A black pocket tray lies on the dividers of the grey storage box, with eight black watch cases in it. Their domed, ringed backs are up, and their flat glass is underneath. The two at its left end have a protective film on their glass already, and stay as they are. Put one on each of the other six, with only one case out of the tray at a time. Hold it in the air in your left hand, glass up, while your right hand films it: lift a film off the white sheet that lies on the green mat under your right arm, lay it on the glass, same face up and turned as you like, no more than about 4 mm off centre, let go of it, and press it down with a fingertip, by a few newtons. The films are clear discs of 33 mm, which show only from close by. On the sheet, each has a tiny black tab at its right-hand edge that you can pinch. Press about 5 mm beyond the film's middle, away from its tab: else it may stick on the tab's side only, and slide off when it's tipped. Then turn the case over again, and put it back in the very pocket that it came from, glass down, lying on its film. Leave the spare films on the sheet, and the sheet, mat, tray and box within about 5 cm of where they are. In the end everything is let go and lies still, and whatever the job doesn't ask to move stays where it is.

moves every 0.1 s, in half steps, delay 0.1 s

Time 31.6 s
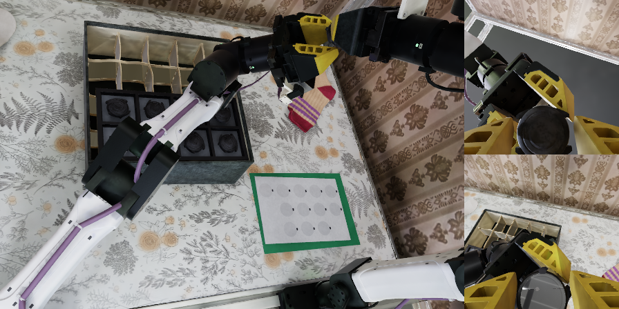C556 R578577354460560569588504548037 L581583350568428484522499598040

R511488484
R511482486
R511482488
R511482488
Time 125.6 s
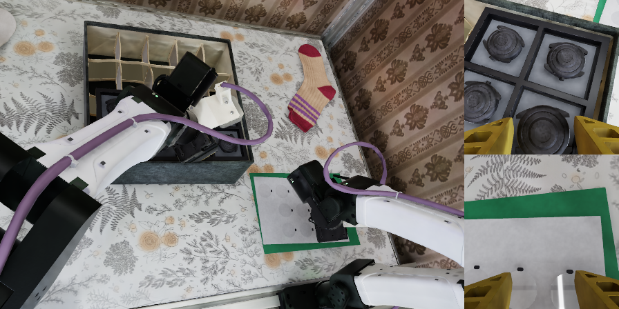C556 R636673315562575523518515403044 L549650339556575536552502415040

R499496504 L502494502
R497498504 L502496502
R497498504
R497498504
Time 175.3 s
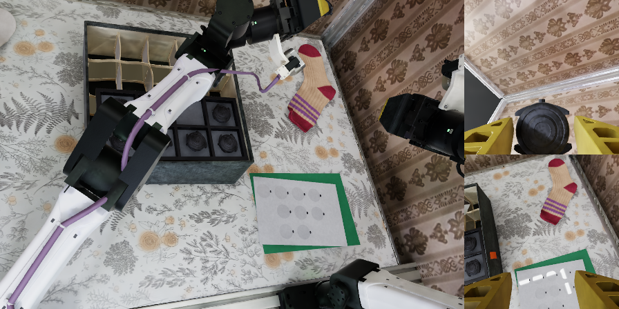C556 R613593331506572569599501490044 L586596383589467532514586549040

R533544498505544503500 L473520521445502509490
R533544498505544503500 L470520516445500509490
R533546496507544504500 L469522510445500507490
R533546496507544504500 L468520506445500507490
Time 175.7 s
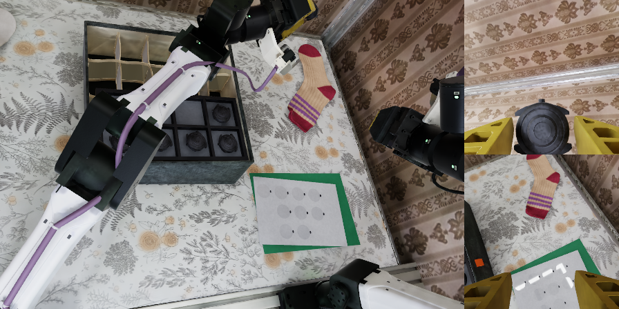C556 R617602330517573567596502473044 L583604387590484540507597523040

R531546496508544502500 L467520502446498505490
R531546496508544502500 L464522497446498505490
R529548496508544502500 L463524493446498505490
R532550494508544500500 L462522488446498505490
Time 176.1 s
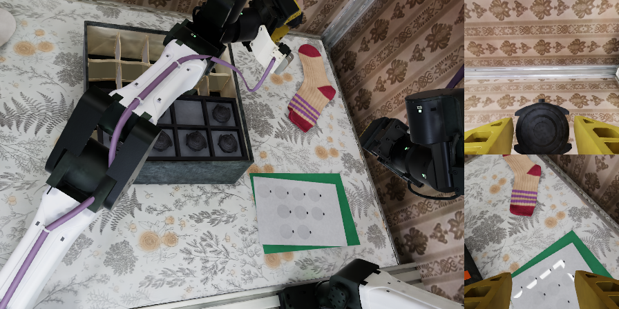C556 R620611329528573562590504456044 L580611389589500545502600496040

R529548496508544500500 L460522484446496505490
R529550496508544500500 L459524480446496504490
R529550496508544500500 L458524473446496504490
R529554496507544497500 L457524471444494503490
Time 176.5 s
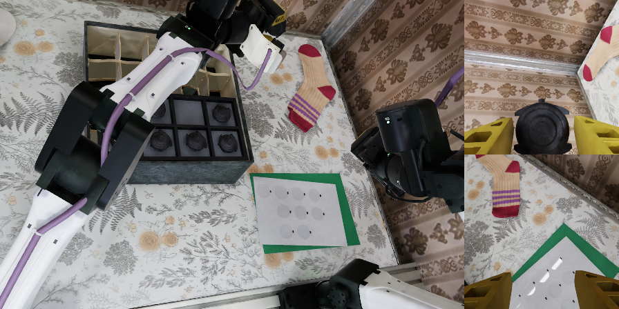C556 R623621328538573557579507439044 L574620388586519547497594466040

R529558496505542495500 L456524467444494503490
R529558496503542495500 L455522460445494501490
R530558494503542495500 L454522454447492502490
R530558494505542495500 L455522452447492502490
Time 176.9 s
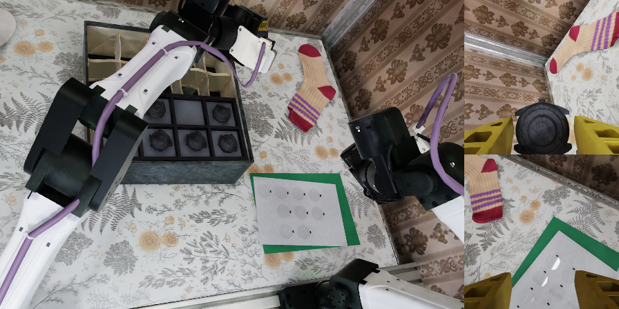C556 R625629328544574551569508428044 L569627386582534545496583445040

R532560492504542493500 L455518448447490502490
R535560491504542493500 L454516446447490502490
R535560491504542493500 L453518440445490501490
R535562491504542493500 L451516437445490501490
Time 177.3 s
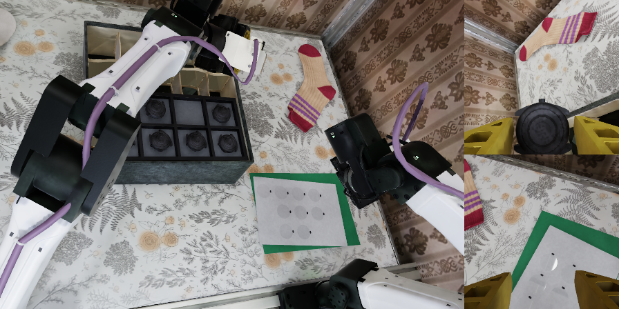C556 R627640327551575543555510417044 L562633380577549540497566425040

R535564489502542492500 L453516431445488501490
R535566489502542492500 L451516427445488501490
R535570487502540492500 L452514423445486501490
R533574486502540492500 L453510421445486501490
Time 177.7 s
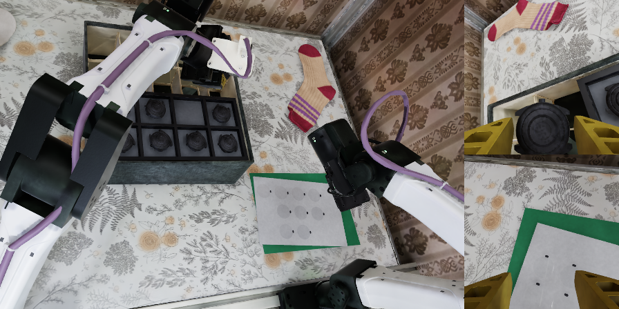C556 R630652327558575532536511407044 L554640371571564530501542409040

R531574486500536492500 L455508422447486502490
R527568487500532492500 L460506427451486500490
R523556486500526492500 L466502434457488500490
R519544485499520494500 L478508447464492497490
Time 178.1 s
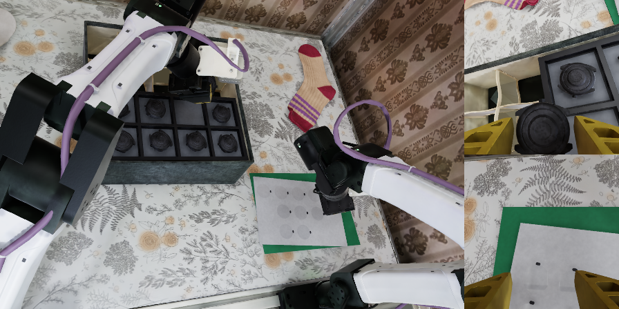C556 R633664327562575524522512403044 L548644363565573521507522403040

R518536483497516493500 L486508458472496496490
R518530481493512493500 L491510465476496495490
R519528477492510490500 L492510470479498494490
R519524475490510490500 L493512474481498494490
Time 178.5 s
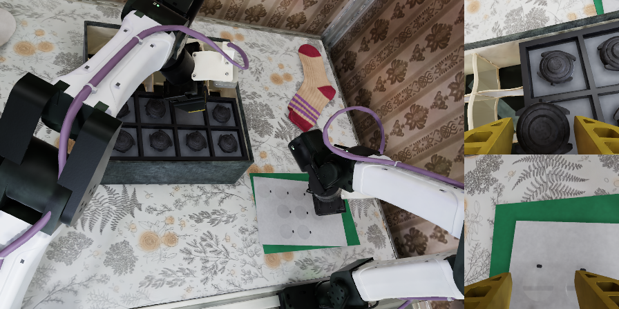C556 R633668328562575523518515403044 L546646360563576516509514401040

R520524473490510490500 L495512476481498494490
R520522473488508489500 L495516476481498494490
R520522473488508489500 L496520477481498494490
R520518473488508489500 L496520479483498493490
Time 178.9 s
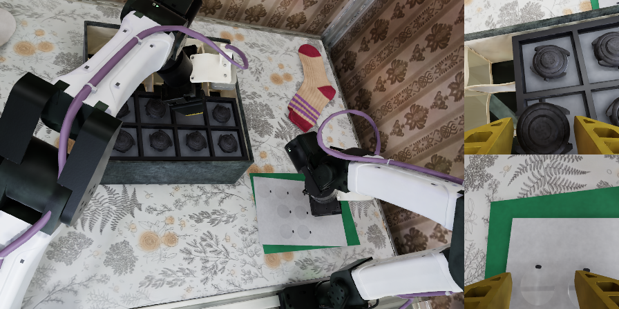C556 R633671328562575523516516403044 L546647359562577514510510401040

R520512471488506489500 L498518481483500493490
R520508471486506489500 L497514483485500493490
R520506469486506489500 L500508488487500491490
R520506471486506489500 L500508488489500492490
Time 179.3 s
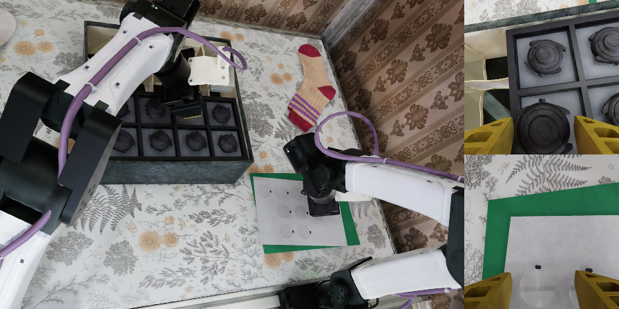C556 R633672328562575523515517403044 L545649358561578513510508401040

R520506471486504489500 L502506488489500492490
R518504471485504491500 L502506488489500492490
R517500475487502491500 L505504487491502492490
R515496478489502492500 L506506489493502495490
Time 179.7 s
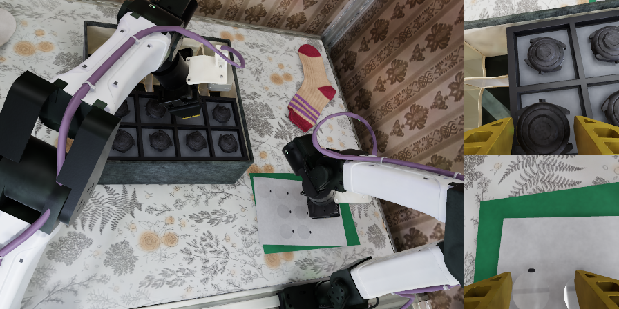C556 R634673327564575519513514402044 L544649357563577511511505401040

R509496484491500492500 L506504491495502495490
R506496489495500495500 L505502497
R505496497 L502504498
hold
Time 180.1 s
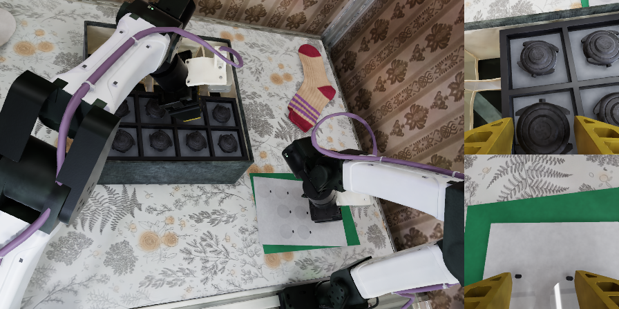C556 R635673324565574516513510401044 L545649356564576509511503401040

hold
hold
hold
hold
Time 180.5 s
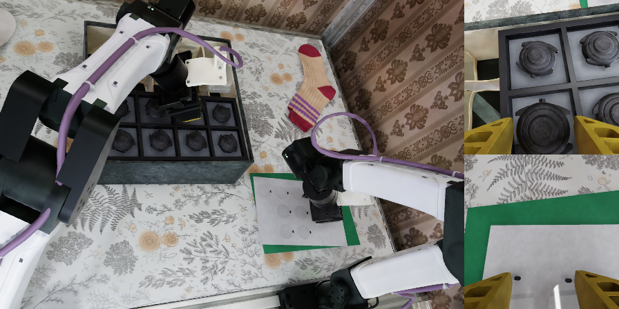C556 R635673324566573516513510401044 L545650356565576509510502401040

R499502496500500500481 L500508502
R498506491498500502481 L500514502498500502490
R499508485496500501490 L499518504
R500508482 L501518506498500502490
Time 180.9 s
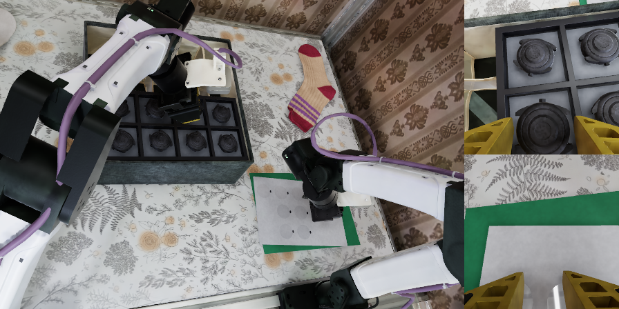C556 R636673324566573516513509401026 L545651355564576508510501401040

R499510484496502501500 L501518506
R498512487494502501500 L501518506498500502490
R496510491494502501500 L501516506
R496512491494502501500 L501514506498500502490
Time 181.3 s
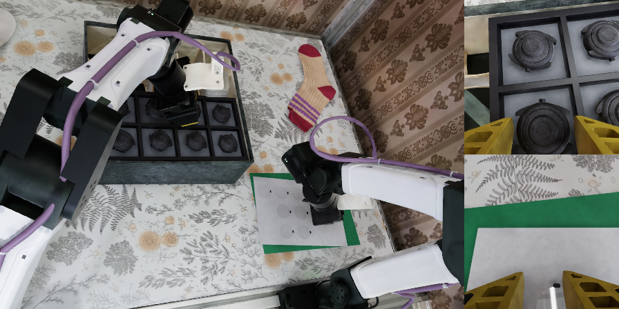C556 R637674322568573513512506401026 L545654355564577506510499401040

R495510493 L501508506
R495510495495500503500 L501502506
R495510495 L501502506
R495510493493500503500 L501502506
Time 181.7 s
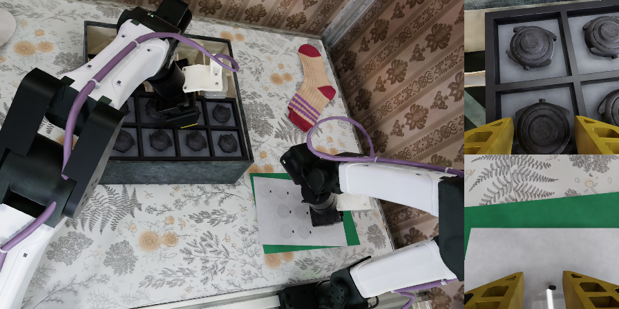C556 R637675321568572512512505401026 L545655355564577505510498401040

R495510495 L501502506502500502514
R495508495 L500502508502500502509
R495508497 L501500506502500502506
R495506497 L499498504
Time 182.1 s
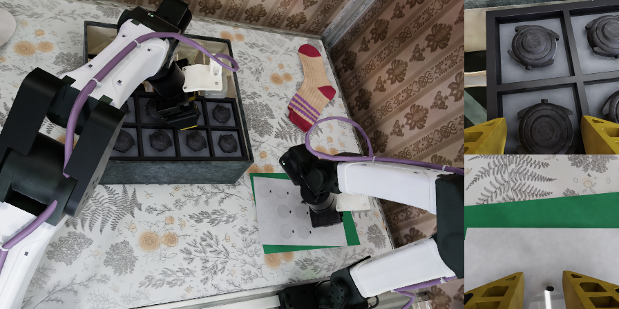C556 R637675321568572511512504401026 L545656356564577505510498401049

R495506497
R495506497
R495504497
R496502499 L500480502506500499500
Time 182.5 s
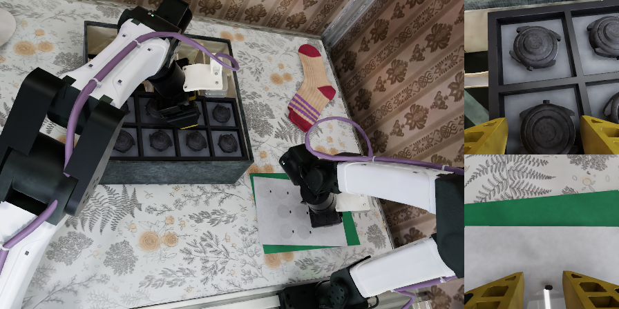C556 R637676320568573510511503401026 L545656356564577505510498401049

L500464502511500498500
L500446502513500496500
L500428502517500495500
L500412500519500496500
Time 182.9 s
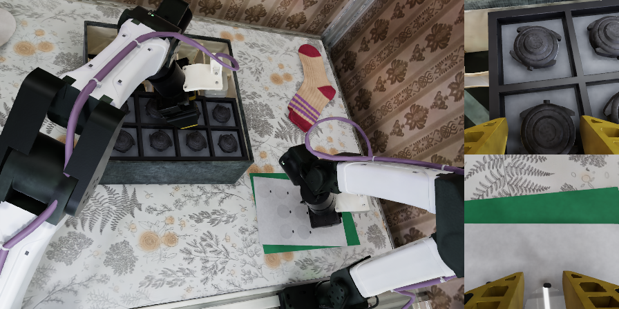C556 R636676320567573509511503401026 L545656356564577505511498401049

L500396500524500495500
L516396489524496493500
L533402478522494490500
L551434461514488491500
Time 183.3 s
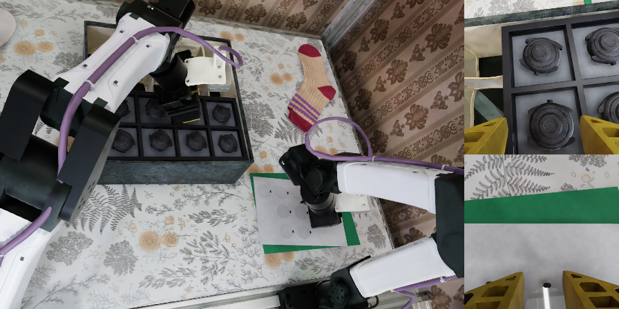C556 R636676320567573509511503401026 L545649356564576511512504401049

L569466451507486493500
L573488453505484493500
L554484476507486493500
L539474487510484492500
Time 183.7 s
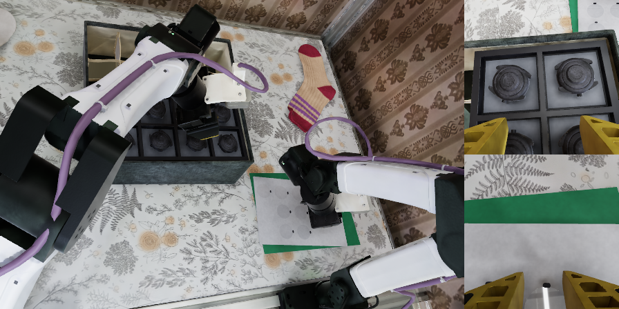C556 R636676320567573509511502401026 L555650347563577511516501401049

L534462495512484490500
L533464490510486490500
L535464487510490492500
L533462486512492492500
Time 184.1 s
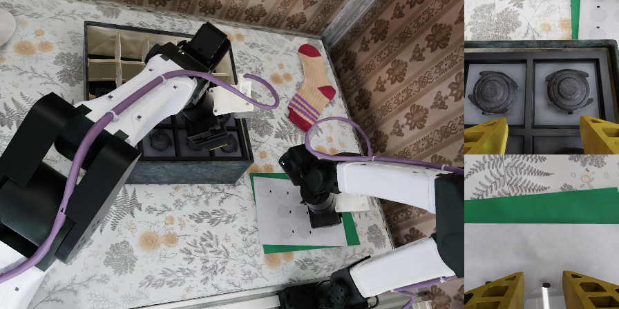C556 R636676320567573509512502401026 L558652346562577514523500403049

L527462489512494492500
L522462490512494490500
L522460492512494490500
L522460490512494490500
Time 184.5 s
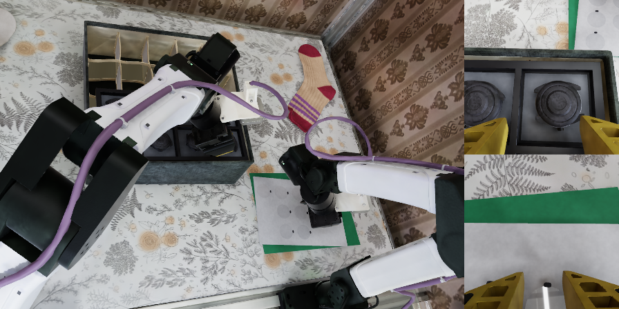C556 R636676320567573510512502401026 L561653344561577515525499403049

L524458491512496490500
L520454494512498490500
L515452497514498491500
L511452498514498491500
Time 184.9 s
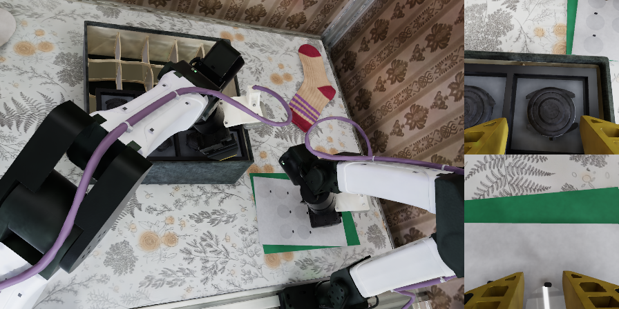C556 R636676320567574510512502401026 L562654343561577516527499404049

L511452498514498491500
L511452496514500491500
L511454496512500492500
L511456498512500492500
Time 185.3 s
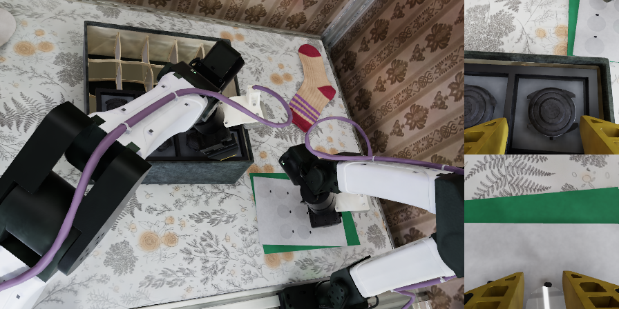C556 R636676320567574510512502401026 L562653343562577517528500404049

L508468502509500494500
L502488500
hold
L498510500
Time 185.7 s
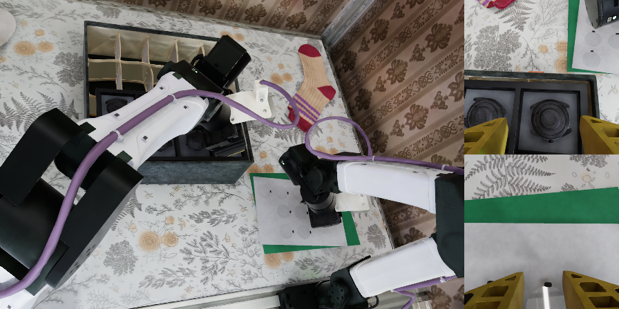C556 R636676320567574510512502401026 L564647343565573522527504404049

L498508500
L500506500
L500506500
L500504500
L500506500
L500506500
L500504500
L500504500
L500504500
L500504500
L500504500
L500504500
L500504500
L500504500
R500502500 L504512499
L509518498496500501500
L513524496
R500504498 L515530497495498503500
R500504500 L512524500
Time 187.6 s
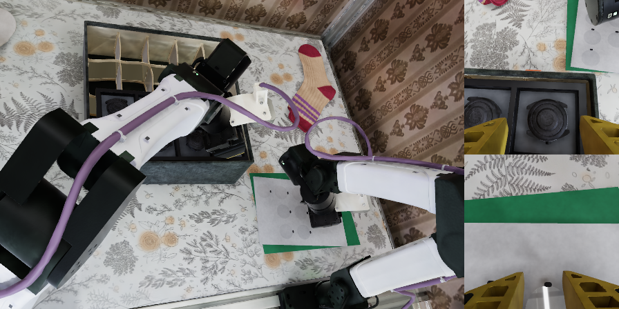C556 R636676320567573510512502401026 L565649342564574520528503404049

R500504498498500498500 L510520502
R501506496496500497500 L505518505498498502500
R501506496 L505520507
R503506496496500497500 L503522505
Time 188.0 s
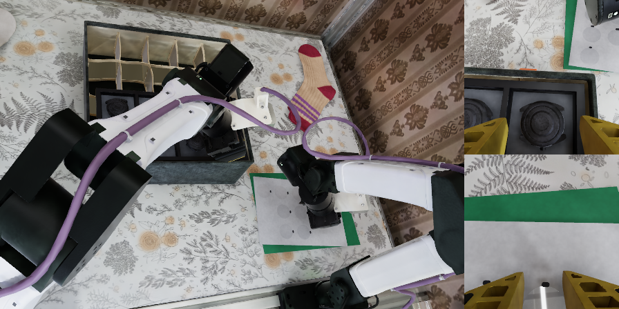C556 R636677320568573508512500401026 L565652342563576519528501404049

R503504496 L505518505498500502500
R503506496 L505516505
R503504496498500498500 L505516505
R503506496 L505516505
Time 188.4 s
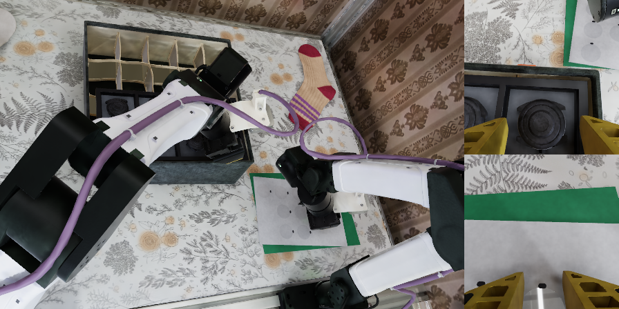C556 R636678319568573507512498401026 L565654342562576518528500404049

R503504496 L505514505498500500500
R503504496 L505514505
R503504496 L505516505
R503504496 L505514505
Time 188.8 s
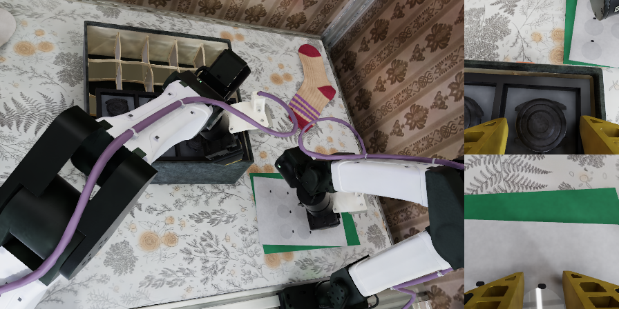C556 R636678319569572507513498401026 L565655342561577518528500404048

R503504496 L505514505
R503504496 L503516505498500500500
R503504496 L503516505
R503504496 L504516503
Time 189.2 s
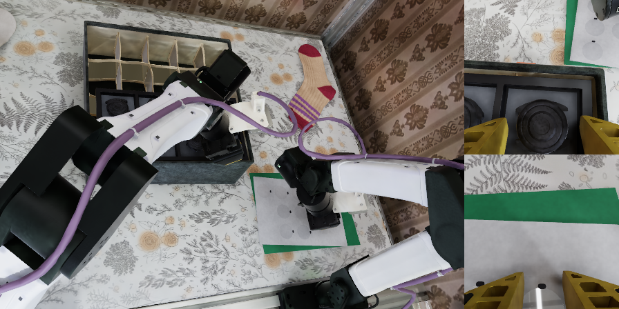C556 R637678319569572507513498401026 L565655342562577518528500404049

R501504496 L504516503
R501504496 L504516503
R501504496 L504516503
R503504496 L502514502
R501504496 L500512500
R501504496 L498510498
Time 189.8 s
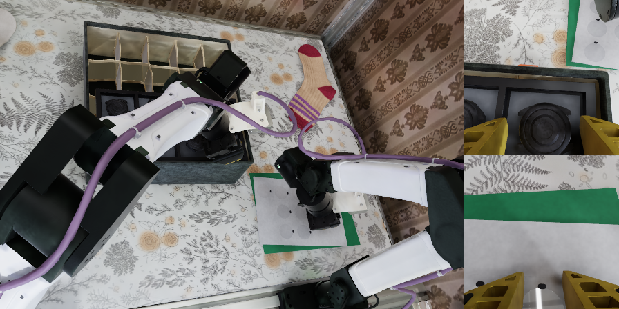C556 R637678319569572508513498401026 L566656343562576519529500404048

R501504496 L499508496
R501504496 L499508496
R501504496 L499508496
R501504496 L499506496
R501504496 L499506496
R501504496 L499506496
R501504496498502500474 L499506496498502502492
R501504496498502500474 L499506496498502502492
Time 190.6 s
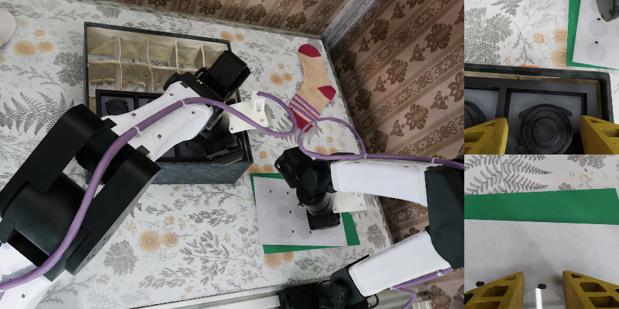C556 R637678320570571509513499401009 L566656343562576518529499404045

R500504492496502501491 L496504497
R498506491497502504495 L495502497
R498506491497504504495 L495502497
R498506491497504504495 L495504497
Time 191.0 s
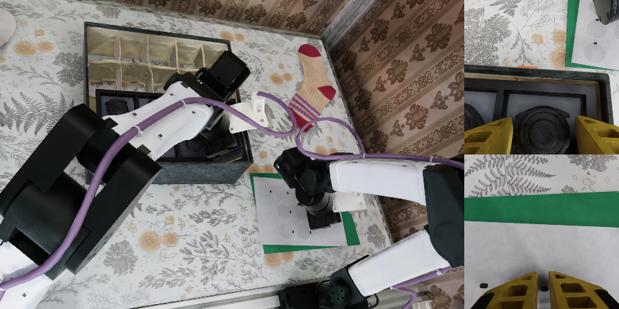C556 R637677320570570509514499401006 L566657343562576518528499404041

R498506491497504504495 L495504497499500504485
R498504491497502504495 L495504497499500504485
R497504493497502504495 L495504497499500504487
R497504493495502503495 L496502497500500502487
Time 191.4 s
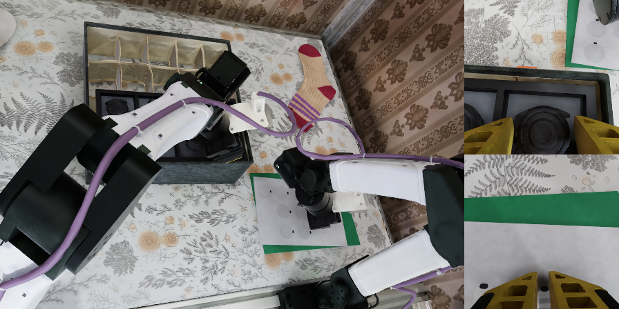C556 R637678320570570509514499401006 L566657343562576518528499404040

R498504491495502503495 L496502499500500502487
R498506491495502503495
R497504493497502504495
R497504493495502503495
R498504491495502503495
R497504493497502504495
R497504493497502505495
R497504493497502505495
R497504493495502503495
R497502495499502506495 L498486500502500498490
R495498497501502506495 L498468500507500497490
R494496499503502507495 L500448500509500494490
R493494503504502509495 L500426500514500493490
R494490501504502509495 L504408509521500488490
R493488503504502509495 L511392516527504485490
R493484503504502509495 L531378537541510478490
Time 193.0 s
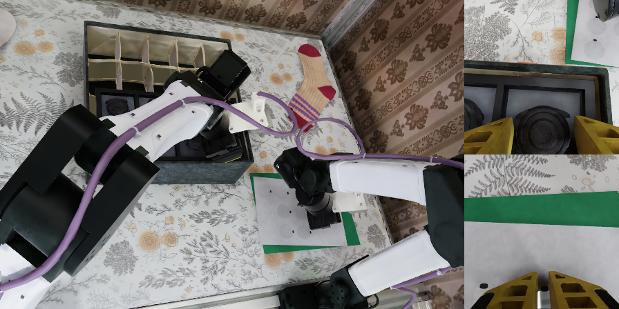C556 R637677320570571509514499401006 L565656342560578518528500404040

R494480501503502507495 L549362559555516468490
R496480501503502505495 L549364559551514467490
R498470502 L558360569560516465490
R498470502 L550376555549512467490
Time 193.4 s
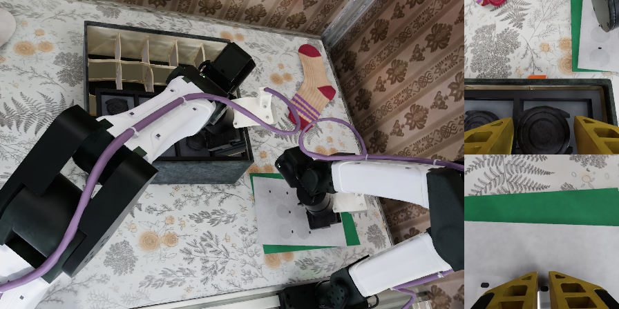C556 R636677320569572509513500401006 L567651345563574523523509403040

R497460504 L559374563556516464490
R495448505 L564372570562518464490
R495452507 L559380563556518466490
R494446511505500503495 L561378563558520465490
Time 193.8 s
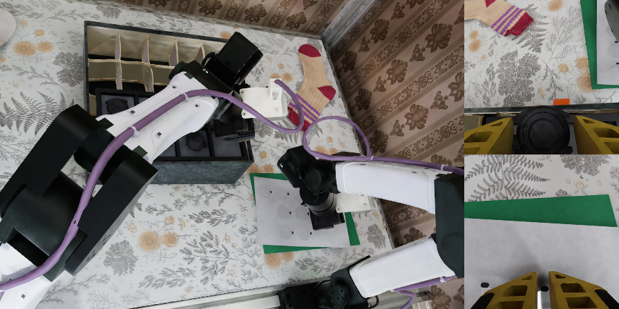C556 R636674319569572509513499401006 L572643353569565531519526405040

R492438509504494503495 L561374561562522465490
R488426510504486503495 L567364564571524463490
R490436510504488503495 L557374550560520467490
R485426511500478500495 L554368547562520465490
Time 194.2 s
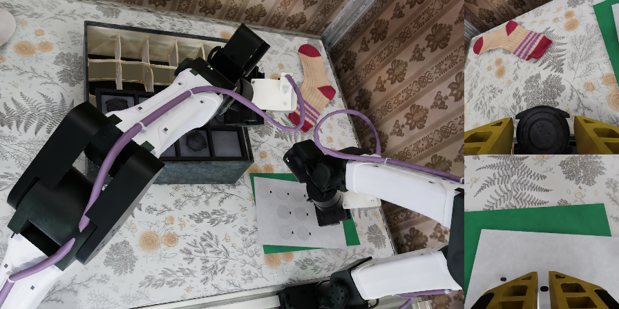C556 R636668320568573511514502401006 L577639358574557536514540409040

R484414511498470500495 L554360547566522466490
R478396516500462498495 L557352552575522464490
R487414514500470498495 L547366538562518467490
R492416509497468495495 L542364535564518468490
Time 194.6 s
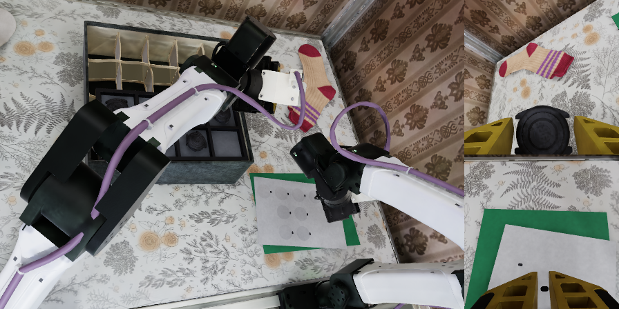C556 R633659321564574520526503404006 L582633365579545541511556418040

R493414507496464491495 L542358533568520467490
R485398513501458494495 L544346535576520466490
R489414514503466495495 L534360525566518468490
R494414511504468493495 L529358520567516469490
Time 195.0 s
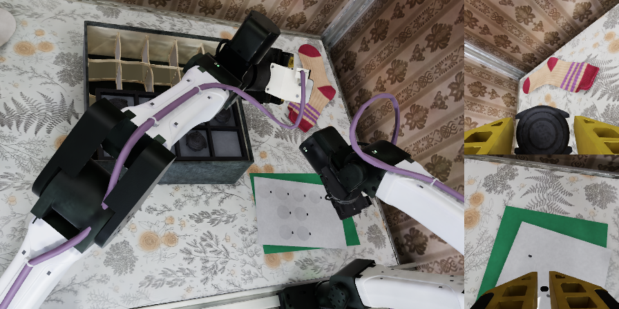C556 R630650322560575528541502409006 L586627369583533544509570430040

R492412511502464492495 L529354520571516469490
R487396514504458493495 L529346520580516469490
R485388515507456495495 L525344517582516467490
R487388512505456493495 L518344510584516468490
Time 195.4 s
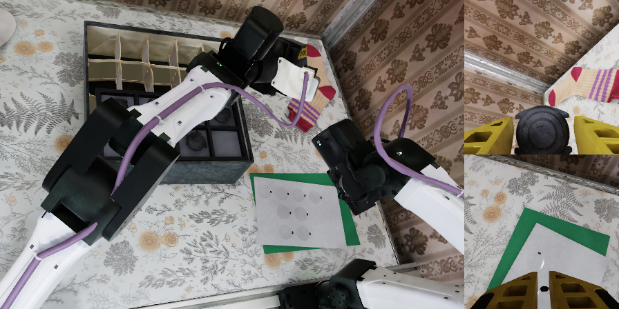C556 R628640324555574537555501416006 L590621373587520545509583446040

R488392510504454493495 L515342505586514468490
R488394510504454493495 L509344498586512470490
R486394509505454495495 L503344495587510471490
R482396509505454497495 L498348487587510471490
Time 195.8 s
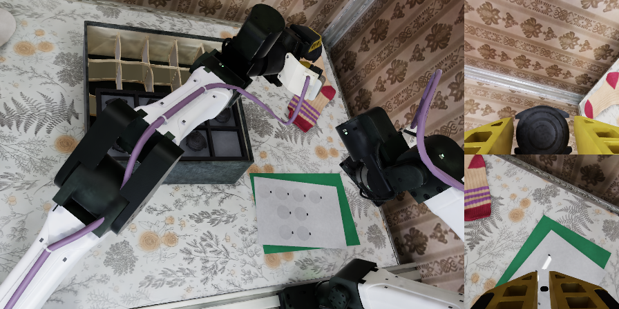C556 R625626326547573549572500431006 L594612376590501544512596473040

R478398508504454499495 L495352483587508471490
R474402507506452499495 L490358478587506471490
R475404505506452501495 L485360475587504471490
R473404505505452503495 L480364467587504471490
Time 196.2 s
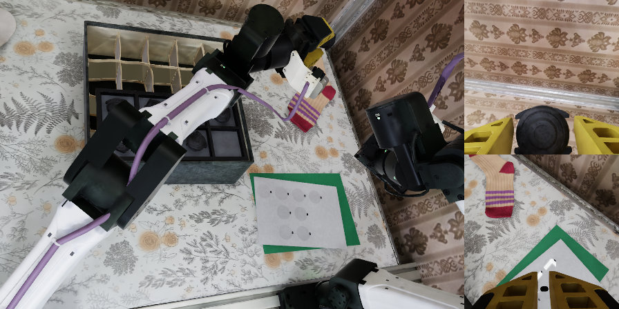C556 R621614329538573557584498447006 L596605377590484540517599501040

R470402506507452504495 L475366462587502473490
R466406507509452504495 L470370457587500473490
R465410509507452504495 L467376453587498473490
R463412513507452504495 L463382450586498470490
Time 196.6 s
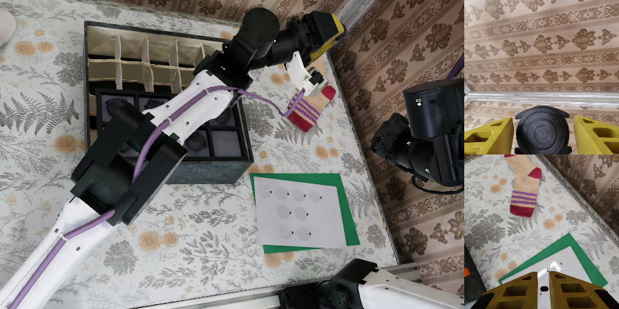C556 R617604330526573563593498464006 L596599375590471534521594525040

R460412516509452504495 L462388445585496472490
R456416516509452506495 L458396443585496472490
R454416515511452506495 L455400438583494472490
R451416519513452507495 L452406433584492470490
